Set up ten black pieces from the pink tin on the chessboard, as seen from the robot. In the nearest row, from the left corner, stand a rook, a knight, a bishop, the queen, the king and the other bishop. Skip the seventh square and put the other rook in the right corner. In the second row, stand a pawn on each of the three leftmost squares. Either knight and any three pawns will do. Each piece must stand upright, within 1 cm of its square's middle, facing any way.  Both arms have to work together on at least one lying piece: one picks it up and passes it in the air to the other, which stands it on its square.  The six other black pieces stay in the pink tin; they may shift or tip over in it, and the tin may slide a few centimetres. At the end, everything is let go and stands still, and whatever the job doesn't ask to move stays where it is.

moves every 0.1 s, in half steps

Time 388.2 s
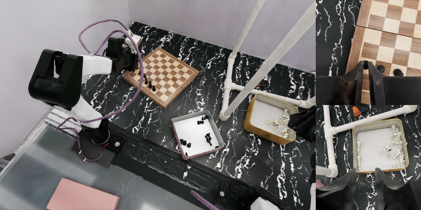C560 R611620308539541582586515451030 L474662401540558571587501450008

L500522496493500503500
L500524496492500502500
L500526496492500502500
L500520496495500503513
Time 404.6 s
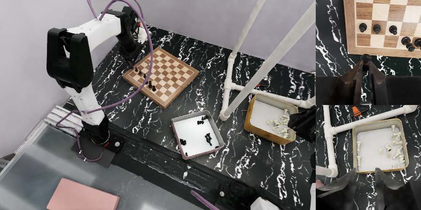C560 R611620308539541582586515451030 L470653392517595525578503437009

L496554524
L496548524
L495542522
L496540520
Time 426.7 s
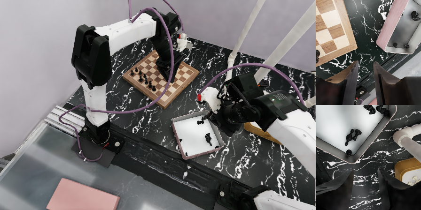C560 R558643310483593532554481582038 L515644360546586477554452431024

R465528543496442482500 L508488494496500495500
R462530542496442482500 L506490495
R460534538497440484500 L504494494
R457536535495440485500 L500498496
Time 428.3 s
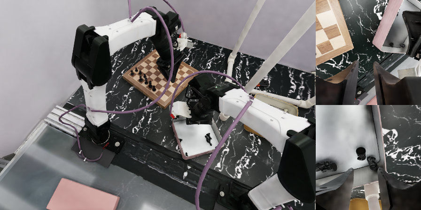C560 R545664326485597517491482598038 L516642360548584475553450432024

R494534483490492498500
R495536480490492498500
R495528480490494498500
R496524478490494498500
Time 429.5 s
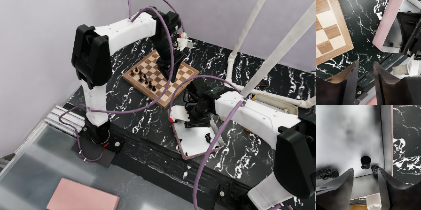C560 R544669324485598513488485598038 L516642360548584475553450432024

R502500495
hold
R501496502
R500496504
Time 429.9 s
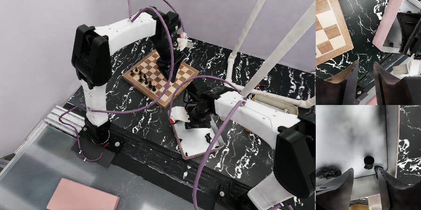C560 R544669323485598511487487598038 L516642360548584475553450432024

R500496504
R501496506
R499496507
R499496507
R498496505
R500496504
R498496505
R500496504
R498496505
hold
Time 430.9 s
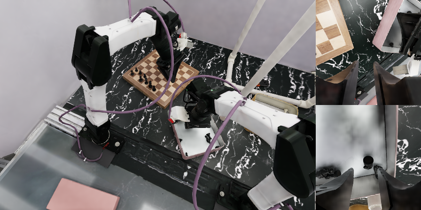C560 R544669324485598512487486598038 L516642360548584475553450432024

hold
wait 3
R501508502500502500500
R500516504
R498522505
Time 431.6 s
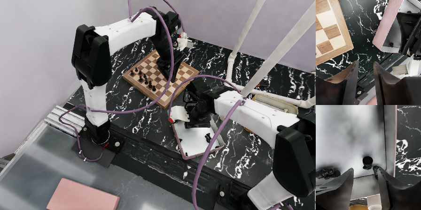C560 R544670324485598511487487598038 L516642360548584475553450432024

R496526506502504499500
R496526506
R498526505
R502528504
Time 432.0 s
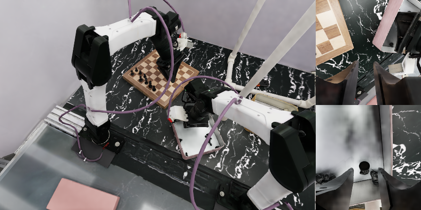C560 R543672326485598512487486598038 L516642360548584475553450432024

R504530500
R507526497
R508520494
R508516494
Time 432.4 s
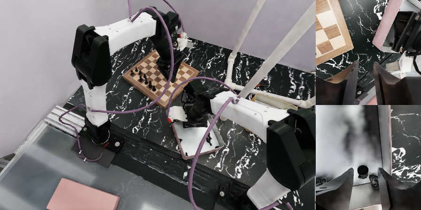C560 R543674326485598512487486598038 L516642360548584475553450432024

R507514492
R507514492
R506514493
R506510495
R504506498
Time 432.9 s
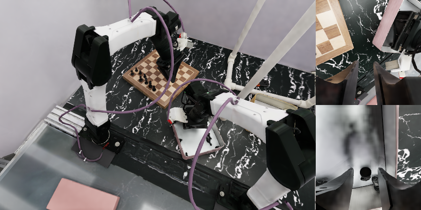C560 R543675325485598512488486598038 L516642360548584475553450432024

R504502500
R504502500
hold
hold
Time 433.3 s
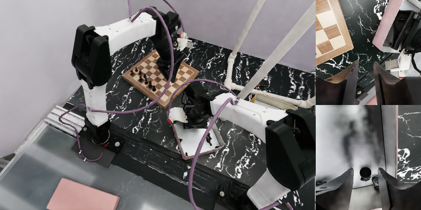C560 R544675325486598513489486598038 L516642360548584476553450432024

hold
hold
R499500498498500501472
R499500498498500501472
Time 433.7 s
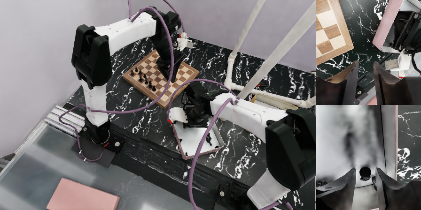C560 R544675325486598513489486598031 L516642360548584476553450432024

R499500498498500501480
R499500498498500501494
R499500498498500501494
R499500498498500501494
R499488494498500501504
R501476488
R503448479
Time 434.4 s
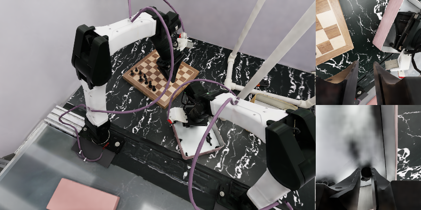C560 R544675325486598512489486598017 L516642360548584476553450432024

R508422470
R506418475
R502400479509498505500
R499396478509498505500
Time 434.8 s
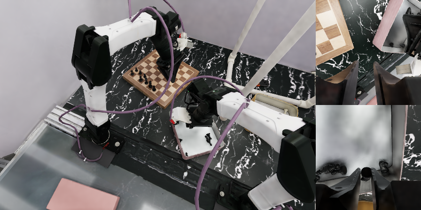C560 R546667321487599511489488599017 L516642360548584476553450432024

R499402478509496505500
R489412485520488506500
R483428492531480510500
R477446502540472510500
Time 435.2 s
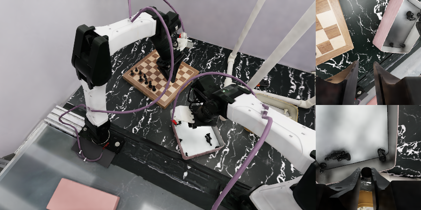C560 R545656318483597517486480597017 L516642360548584476553450432024

R476464511546468509500
R472474526552466511500
R466476536554464512500
R462470542560464514500
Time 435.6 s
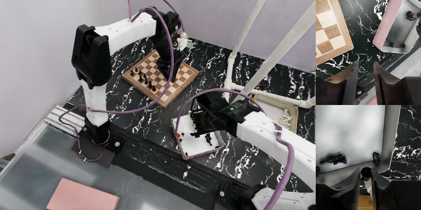C560 R543657316476592529474465590017 L516642360548584476553450432024

R457462546562462515500
R457458546562462515500
R456454547565462516500
R453452546565464516500 L512494488492502502500
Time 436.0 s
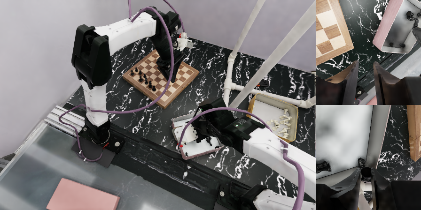C560 R541657319466583544463445575017 L516642360548584476553450432024

R452450544565462516500 L522488477484502503500
R449446543563464517500 L542482457470504507500
R450444541562464520500 L553484434457504511500
R455442536552470518500 L543486432455502512500
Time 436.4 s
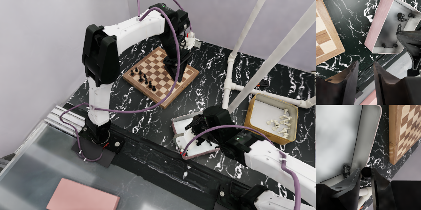C560 R537658322456572553456431557017 L524640357546583469552446434024

R456440534550470519500 L540496424455500512500
R458436533548472518500 L532500426459498510500
R464442528546474518500 L532502432464498508500
R472446524540480515500 L530502442469500505500
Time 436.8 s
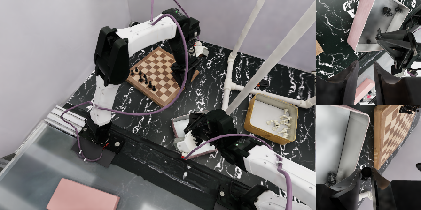C560 R534657324446562557454422542017 L530641348542580457554440441024

R473448523538482515500 L525506453476498505500
R475448523537484514500 L519510465481498502500
R479454521532484512500 L515512471483498501500
R480460518529486511500 L512516474485498500500
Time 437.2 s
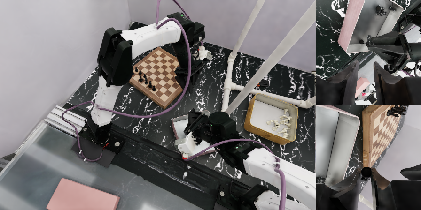C560 R532655325441554559455417531017 L533641344541578453555438444024

R482460517527488510500 L511522475487500501500
R484464514526488508500 L510526473486500504500
R486464513524488509500 L511524475487500501500
R487464515524490509500 L511524475487500501500
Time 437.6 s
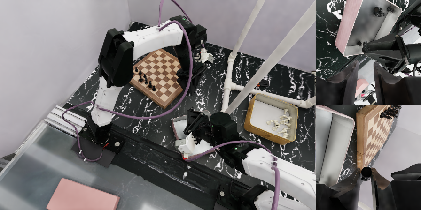C560 R531654326438550560455414525017 L534643342541578453555437445024

R488466512521492508500 L506522480487500501500
R489468510519492507500 L503516483489500501500
R491468509516494506500 L500514487489500501500
R492470510516496506500 L500514485490500502500
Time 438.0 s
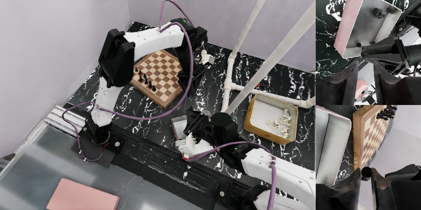C560 R530653326436548560455413521017 L535644342542578452555437445024

R493472510513496505500 L498512486488500503500
R495476509511498506500 L498512486488500503500
R498482505508498503500 L499510487490500502500
R499490503 L498508490492500502500
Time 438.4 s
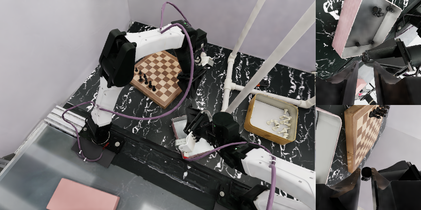C560 R529651328434543561457411516017 L535645340541576450556436448024

R500496500 L500502496
hold
hold
hold
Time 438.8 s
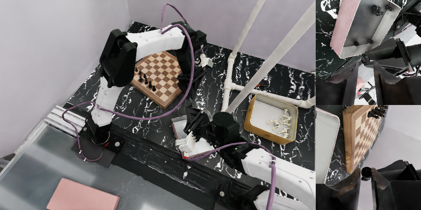C560 R529650328434543562457411515017 L535645340541575448556435449024

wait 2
L501502497
L501506493
L503514488504500498500
L502518481
L503514483
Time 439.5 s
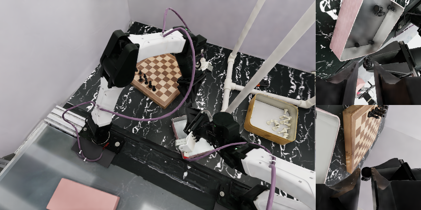C560 R529650328434543562457411515017 L535649337539575447557435450024

L505500491506500495500
L505492496507500492500
L502492495507500492500
L500494491508500494500
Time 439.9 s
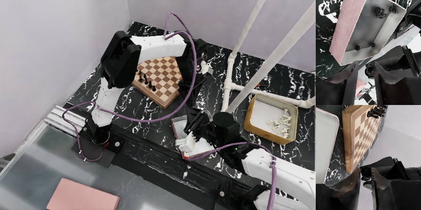C560 R529650328434543562457411515017 L536652336539575447557435450024

L500492487508500494500
L500486491508500494500
L498482496507500492500
L499478503509500491500
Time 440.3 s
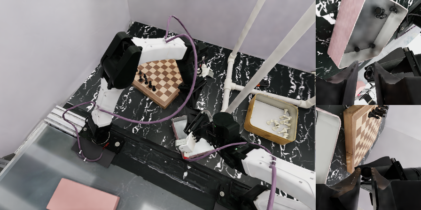C560 R529650327434543561457411515017 L536654334539575447556435449024

L497478503508500494500
L497476503508498494500
L497476503508498494500
L497478503506498495500
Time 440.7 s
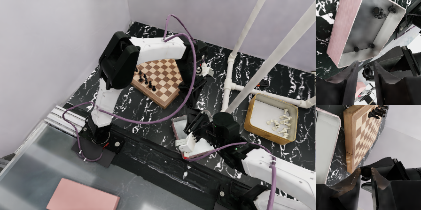C560 R529650327434543561457411515017 L536651334541575448555434449024

L497486503505500497500
L497500503
L497510503
L499510503
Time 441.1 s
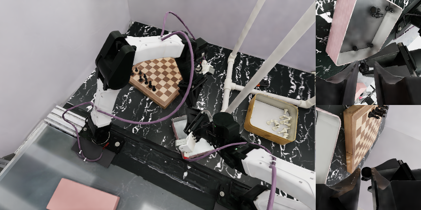C560 R529650327434543561457411515017 L536649334542575449554434447024

L499508503
L498508501
L500506500
L500506500
L500506500
L500506500
L500506500
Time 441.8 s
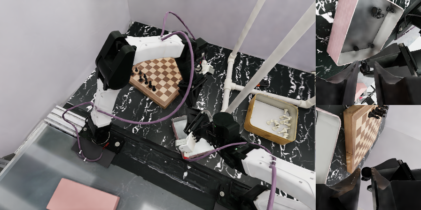C560 R529650327434543561457411515017 L536650334542576450554435447024

L500506500
hold
hold
hold
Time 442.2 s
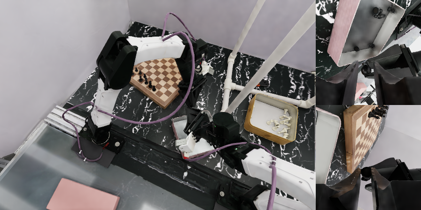C560 R529650327434543561457411515017 L536651334541576449555435447024

hold
L500498500500500500482
L500498500500500500482
L500498500500500500489
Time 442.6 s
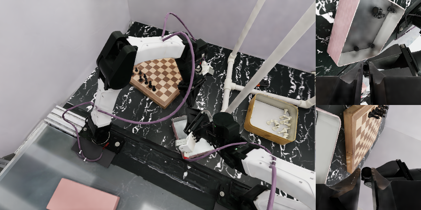C560 R529650327434543561457411515017 L536651334541576449555435448008

hold
hold
hold
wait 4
R498498501500500500514
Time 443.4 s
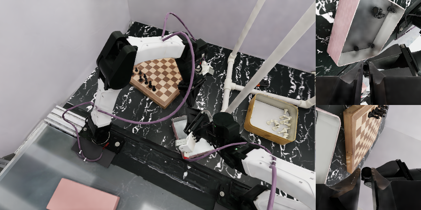C560 R529650327434543561457411515018 L536651334541576449555435448008

R498500501500500500511
R498500501500500500509
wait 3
R503496492 L492498510507496497500
R505492482 L481498520515494493500
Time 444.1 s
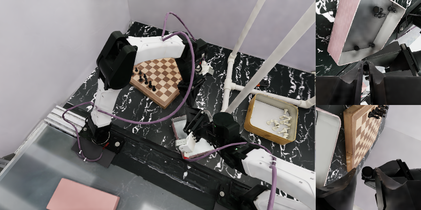C560 R529650327434543561457411515028 L536651334541576450556436447008

R513488470495502503500 L461498536529488491500
R521488459489506505500 L444492550540482486500
R523510469473516508500 L439482568551478481500
R522534481457524511500 L441478578558478478500
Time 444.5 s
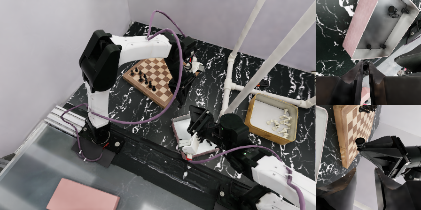C560 R532644324434540564461409517028 L526651339546582464558442443008

R519552493446530512500 L445486581558478478500
R513542500443534515500 L444494579557480480500
R510528502447536518500 L445498581558478482500
R511526499448538520500 L446496582558478482500
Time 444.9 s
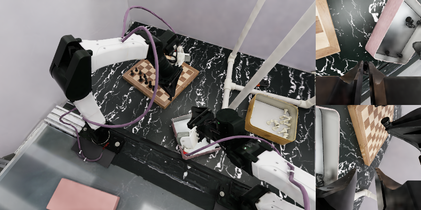C560 R534647325441550563472414542028 L516650348554584489561453436008

R512530492449540519500 L446492582560478481500
R513530490449540519500 L445490585561478480500
R514526487449542519500 L445488585561478480500
R514522487451542518500 L445488585562478482500
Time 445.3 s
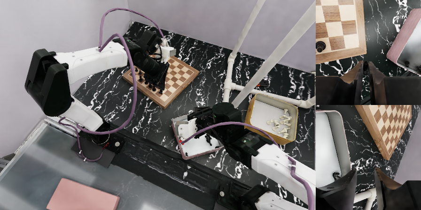C560 R536649325447558562489423563028 L506650357559580515565465433008

R515520484453544517500 L445486587562478482500
R515520480453546517500 L444484588562478482500
R516520477452548516500 L444480588562478482500
R515516475454548515500 L444478588562478482500
